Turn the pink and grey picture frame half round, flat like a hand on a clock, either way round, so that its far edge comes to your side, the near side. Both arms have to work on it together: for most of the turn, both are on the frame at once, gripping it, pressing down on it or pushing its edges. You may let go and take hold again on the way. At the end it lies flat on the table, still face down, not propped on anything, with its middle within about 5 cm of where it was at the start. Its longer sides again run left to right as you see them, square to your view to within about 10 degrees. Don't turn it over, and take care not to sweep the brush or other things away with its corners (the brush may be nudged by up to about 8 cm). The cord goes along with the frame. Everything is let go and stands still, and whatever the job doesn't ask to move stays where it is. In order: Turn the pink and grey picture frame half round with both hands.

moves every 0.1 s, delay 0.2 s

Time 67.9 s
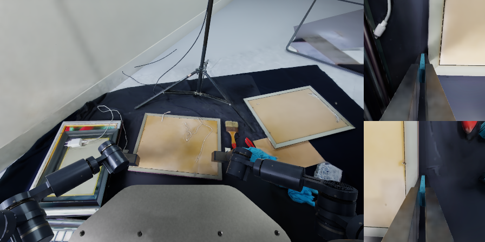C553 R557723348499595532600504491000e600617277 L428722341497598518599504491000e394625270 E500554

R501499512506497500500 L506500500500498499500
R501499514507496501500 L506499500500497499500
R501499514507496501500 L507500500501497499500
R500499514508497500500 L507500501501497499500
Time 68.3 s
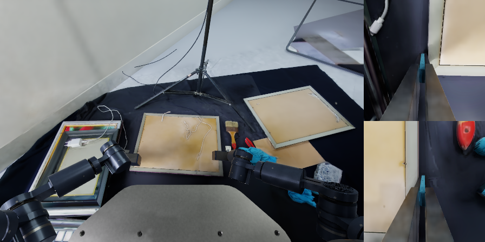C553 R558723353499592540600503495000e600618276 L430722340497598518600504495000e396625270 E500554

R501499512507497500500 L506500501500497499500
R500499512506496501500 L506500501500497499500
R500499514507496502500 L507500501500497499500
R500499514507496502500 L507500501500497499500
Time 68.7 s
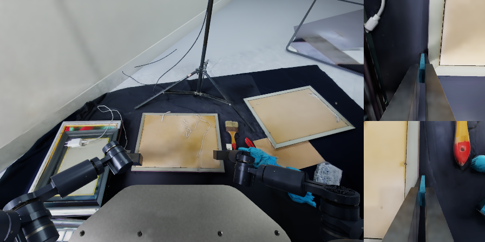C553 R559722358497587549600504499000e602619275 L432723340497598518600503499000e398626270 E500554

R501499513506496501500 L507499501501497499500
R500499514506496501500 L506499501501497499500
R499499510505497501500 L505500501
R502497504502498501500 L499498500
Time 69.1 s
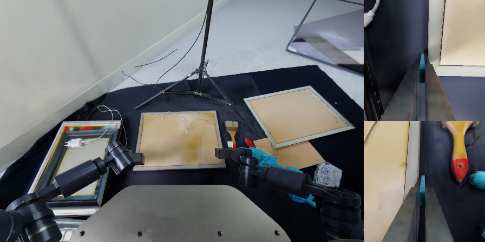C553 R561722365493582557600506504000e602619274 L434723340497598519600502504000e399626270 E500554

R506495501 L492495501
R507474494 L493473494
R507453488 L495453487
R511446487500501500540 L494447484500500500540
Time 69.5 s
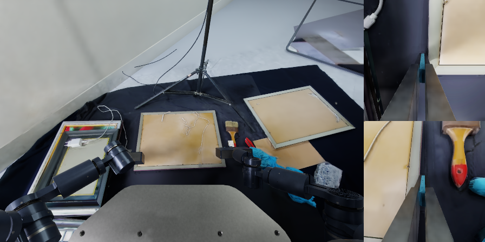C553 R560719365489580559599507508000e606619273 L435719341499598520600500505000e398626269 E500554

R511446487500501500540 L493448484500500500540
R510446487500500500540e536483502 L493448484499500500540
R510446487500500500540e532482503 L494447484499500500540
R510446487500500499540 L495447485500500500540
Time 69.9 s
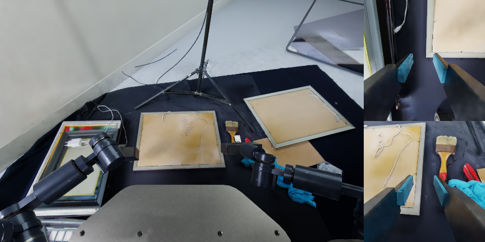C553 R562699360489580559599508509036e623616272 L433699336499598520600500505036e392628264 E500554

R509447485500500499522 L495447485500500500521
R506469493500501500506 L497469491500500500505
R503492499 L499492498
hold
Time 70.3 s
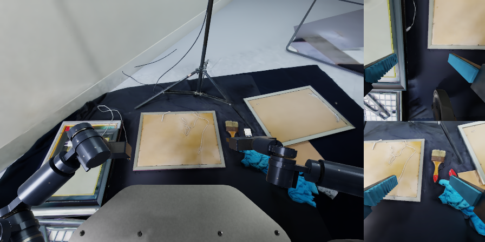C553 R566675354489579560599507509091e635609273 L431675328499598519600500505091e391628265 E500554

hold
hold
hold
hold
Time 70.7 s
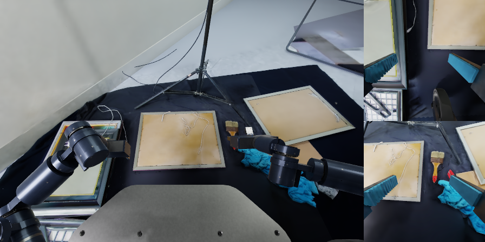C553 R566674354489579560599507508091e635608273 L431674328500598520600499505091e391628266 E500554

hold
hold
hold
hold
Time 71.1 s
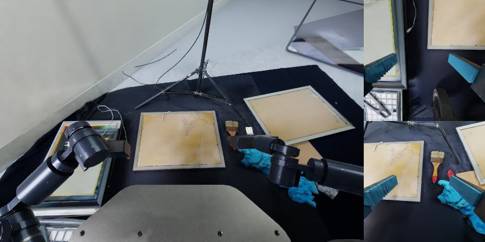C553 R566674354489579560599507508091e635608273 L431674328500598520600499505091e391628265 E500554

hold
hold
hold
hold
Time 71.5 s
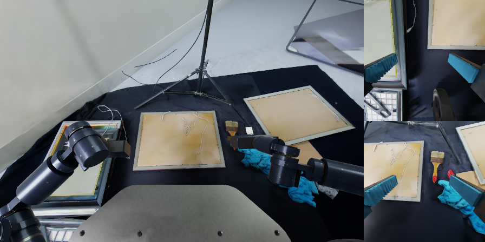C553 R566674354489579560599507508091e635608273 L431674328500598520600499505091e391628265 E500554

done
